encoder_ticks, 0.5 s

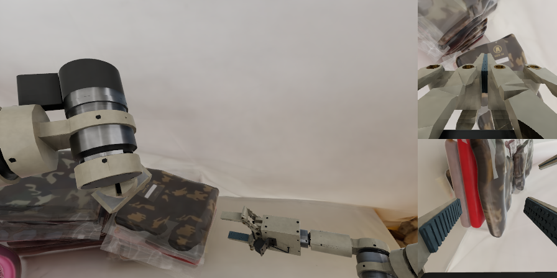R joints -128 -82 -65 87 100 47 95, 695 -45 127, 33 90 -28, 10 26 96, 76. L joints -69 104 20 -55 95 -86 61, 714 186 244, 55 29 -78, 72 -65 26, 0. Base. Camera 408 1 627, 80 0 -60, 0 -100 0
595,1118,1308,3040,3189,2578,3125,76,1261,3231,2273,1425,3133,1070,2742,0,0,0,2048

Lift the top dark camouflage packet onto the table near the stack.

538,1064,1318,2933,3189,2586,3162,76,1355,3163,2334,1536,3170,1191,2867,0,0,0,2048
